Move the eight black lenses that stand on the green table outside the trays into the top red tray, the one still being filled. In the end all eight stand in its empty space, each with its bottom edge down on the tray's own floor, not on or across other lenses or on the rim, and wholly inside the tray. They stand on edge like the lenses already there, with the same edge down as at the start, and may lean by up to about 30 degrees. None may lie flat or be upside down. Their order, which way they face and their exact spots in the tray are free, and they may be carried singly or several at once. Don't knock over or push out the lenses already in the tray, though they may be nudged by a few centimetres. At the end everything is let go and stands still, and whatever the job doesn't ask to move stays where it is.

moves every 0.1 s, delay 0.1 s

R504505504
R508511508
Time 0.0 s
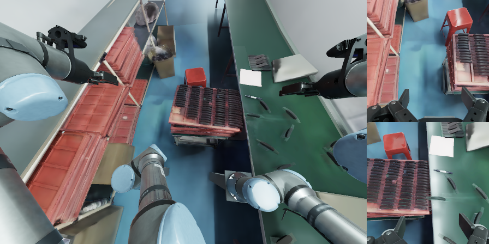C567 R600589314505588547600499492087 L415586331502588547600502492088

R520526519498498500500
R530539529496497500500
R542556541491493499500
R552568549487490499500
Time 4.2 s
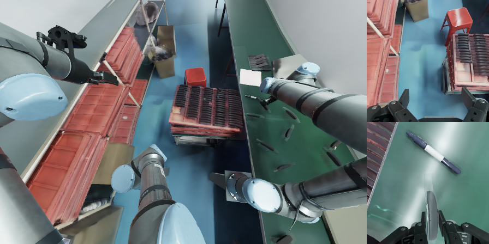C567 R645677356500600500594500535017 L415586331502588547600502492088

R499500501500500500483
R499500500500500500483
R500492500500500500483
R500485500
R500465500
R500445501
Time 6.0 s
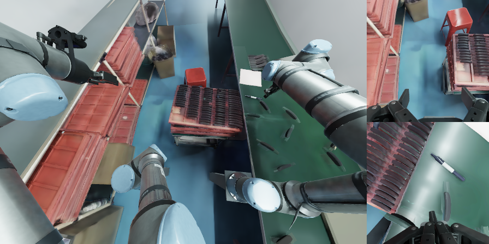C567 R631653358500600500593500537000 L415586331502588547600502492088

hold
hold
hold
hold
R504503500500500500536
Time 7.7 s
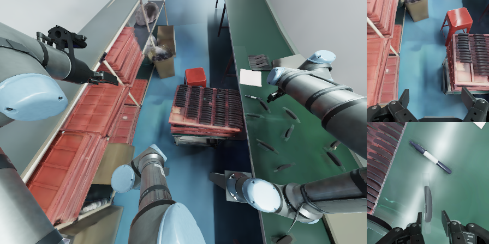C567 R646664357500600500594500535036 L415586331502588547600502492088

R500502499
R500502500
hold
hold
hold
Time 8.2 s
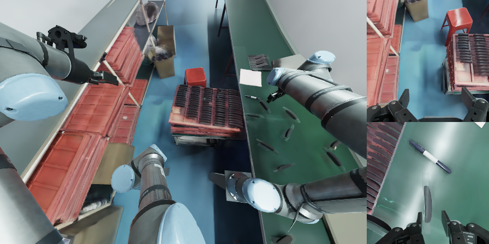C567 R646664356500600500594500535036 L415586331502588547600502492088

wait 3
R498506500
R497513500500501500500
R496527500
R495539500
R496540500
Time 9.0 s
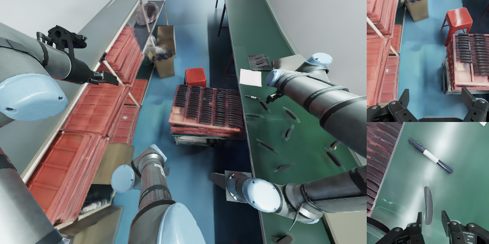C567 R645668356500600500594500535036 L415586331502588547600502492088

R497537500
R498526500
R498516500
R499509500
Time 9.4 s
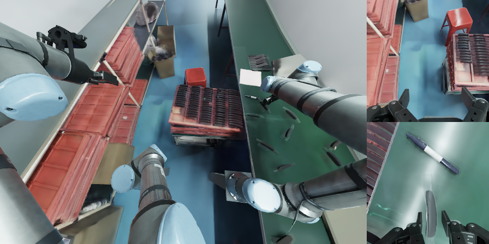C567 R645676356500600500594500535036 L415586331502588547600502492088

R499504500
R499502500500501500464
R499501500500501500464
R499501500500501500464
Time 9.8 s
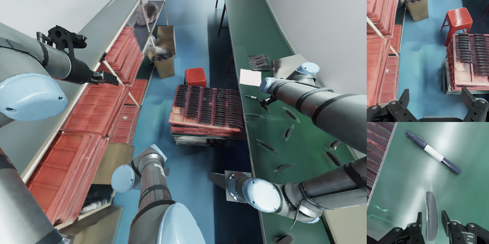C567 R645678356500600500594500534036 L415586331502588547600502492088

hold
R500500500500500500476
R500500500500500500483
R500500500500500500483
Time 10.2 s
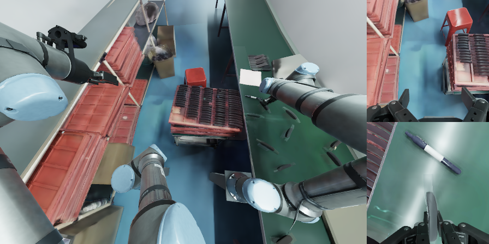C567 R644678356500600500594500534017 L415586331502588547600502492088

R500493500500500500483
R500485500
R500465500
R500446501
R489427502
R477414503
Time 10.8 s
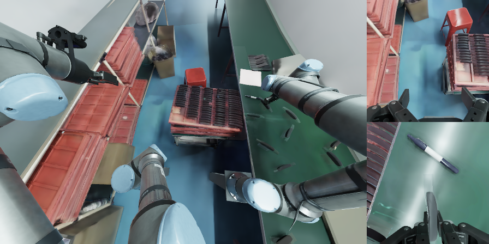C567 R644670356500600499594500534017 L415586331502588547600502492088

R450426505501497500490
R426442506501495500490
R407466508501491500490
R395486509501488500490
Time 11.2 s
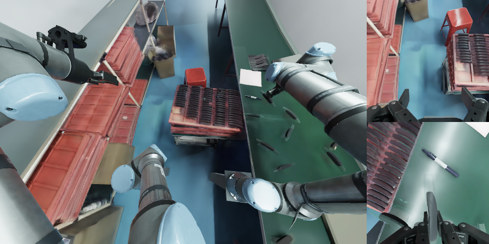C567 R631653358500600500593500536017 L415586331502588547600502492088

R389501508500483500490
R386509508500480500490
R385513508500477500490
R384516508500475500490
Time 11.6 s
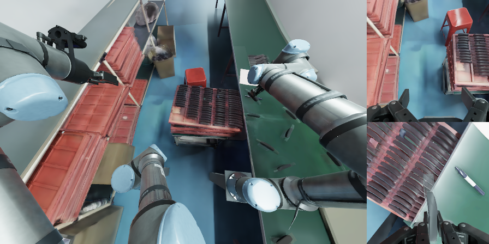C567 R604654360500600500587500549017 L415586331502588547600502492088

R384517508501472500490
R384517509501471500490
R384518509501469500490
R384519509500469500490
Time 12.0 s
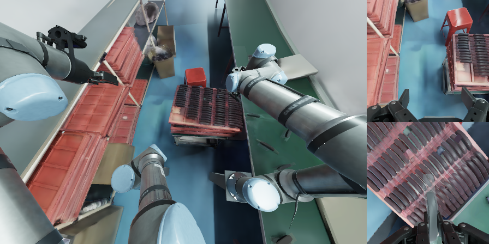C567 R576658362500600500574500568017 L415586331502588547600502492088

R384519509500468500490
R383519509500469500490
R383518510500469500490
R383518510500470500490
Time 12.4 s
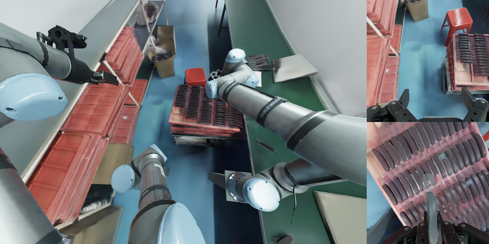C567 R548663364500600500553500585017 L415586331502588547600502492088

R383518510500473500490
R383518510500474500490
R383520510500478500490
R383521510501480500490
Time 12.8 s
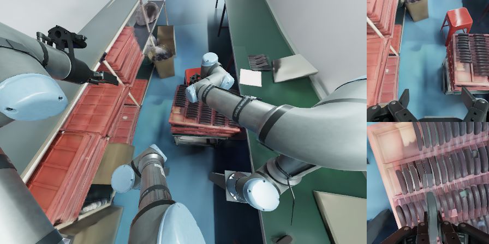C567 R520668366500600500533500594017 L415586331502588547600502492088

R389524509500485500490
R394526508500488500490
R410528507500493500490
R424529506500496500490
